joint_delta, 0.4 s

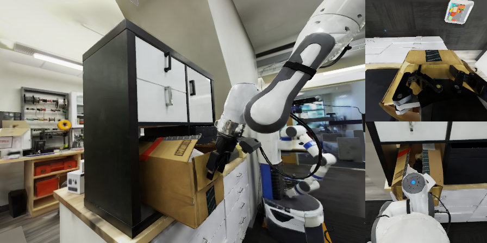R joints 20 4 -19 -139 -2 165 7, 586 13 176, 38 -2 -92, 6 100 0, 88. Camera 367 522 356, 57 -82 6, -82 -57 -5

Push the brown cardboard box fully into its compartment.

R484583525594565499440499
